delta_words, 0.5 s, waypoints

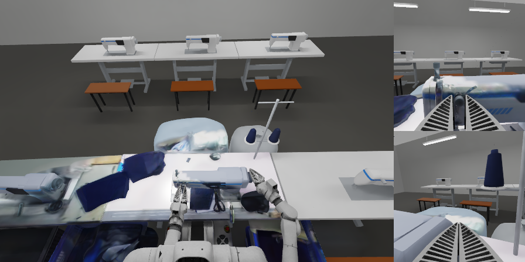R 341 1103 596, -42 14 89, 91 6 42, 0. L -117 1111 486, 11 12 99, 99 0 -11, 19. Camera 1319, -2 75 66, 100 2 0

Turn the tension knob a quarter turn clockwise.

R down 6 near 25 tipnear 1 L right 0 tipleft 1 close 7
